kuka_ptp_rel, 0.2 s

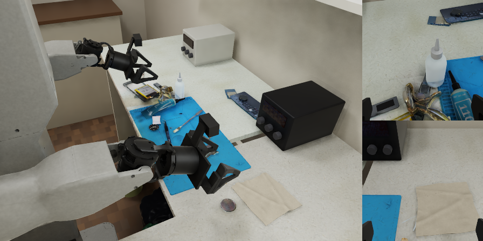R joints 31 -5 -2 125 -5 -27 0, 439 -247 130, 92 0 -38, 0 -100 0, 89. L joints -31 8 2 -126 3 30 5, 439 235 121, 90 -9 -44, -13 -99 -6, 87. Camera 170 -606 583, 33 72 -61, 91 -41 0

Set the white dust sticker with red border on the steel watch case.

L: PTP_REL {A1 0.85, A2 5.15, A3 -1.84, A4 -0.56, A5 -2.03, A6 3.69, A7 3.09}
L: GRIP(79.8)
